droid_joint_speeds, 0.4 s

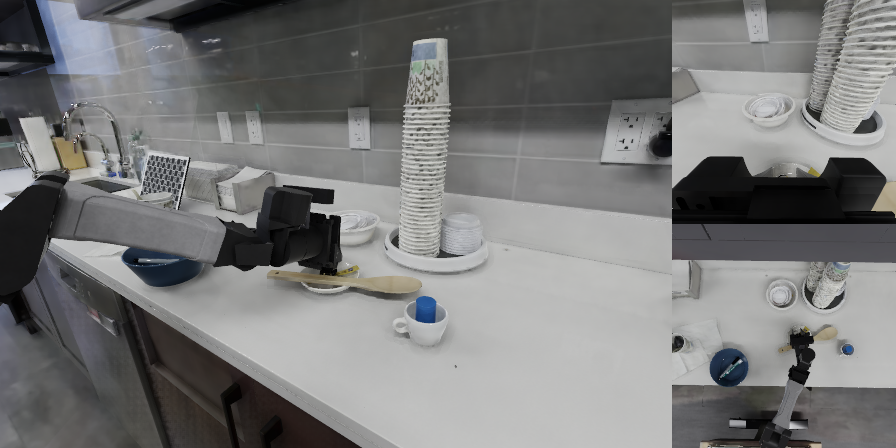R joints -21 140 112 10 -30 -8, 649 -168 42, 95 17 -27, 17 -99 -2, 36. Camera 159 -575 356, 73 58 -35, 60 -80 -6

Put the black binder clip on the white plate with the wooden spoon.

[0.00, -0.66, -0.42, -0.23, 0.04, -0.13, 0.19]
